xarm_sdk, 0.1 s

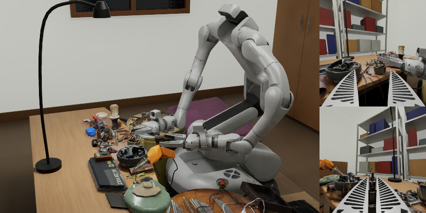R 548 8 88, 80 57 19, 58 -81 0, 18. L 434 147 84, 82 -57 -7, -57 -82 -1, 89. Camera 1014 1693 864, -32 -88 -34, -94 34 0
right.set_servo_cartesian([547.6, 8.3, 88.3, 1.0, -78.8, -145.6])
right.set_gripper_position(129)
left.set_servo_cartesian([433.6, 147.5, 83.8, -174.5, -85.8, -40.2])
left.set_gripper_position(632)

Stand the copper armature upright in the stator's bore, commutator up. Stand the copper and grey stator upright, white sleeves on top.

right.set_servo_cartesian([548.7, 6.1, 87.7, -0.2, -78.4, -144.9])
right.set_gripper_position(34)
left.set_servo_cartesian([433.7, 147.5, 83.9, -175.8, -85.9, -38.9])
left.set_gripper_position(635)
